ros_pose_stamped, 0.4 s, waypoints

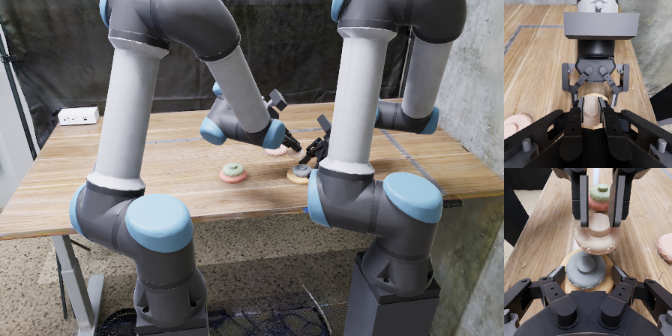R 449 -156 27, 1 71 -71, 100 0 1, 72. L 458 -121 113, 0 -70 -71, -100 0 0, 20. Camera -651 167 713, 85 -12 -51, -15 -99 -1
right_pose: {position: {x: 0.4489, y: -0.1562, z: 0.0274}, orientation: {x: -0.653, y: -0.653, z: -0.273, w: 0.268}}
right_gripper: {position: 0.0718}
left_pose: {position: {x: 0.4583, y: -0.1207, z: 0.1129}, orientation: {x: 0.656, y: -0.653, z: 0.268, w: 0.270}}
left_gripper: {position: 0.0197}

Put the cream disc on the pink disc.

right_pose: {position: {x: 0.4469, y: -0.1561, z: 0.0255}, orientation: {x: -0.654, y: -0.653, z: -0.271, w: 0.270}}
right_gripper: {position: 0.0716}
left_pose: {position: {x: 0.4615, y: -0.1160, z: 0.1213}, orientation: {x: 0.655, y: -0.652, z: 0.270, w: 0.270}}
left_gripper: {position: 0.0000}
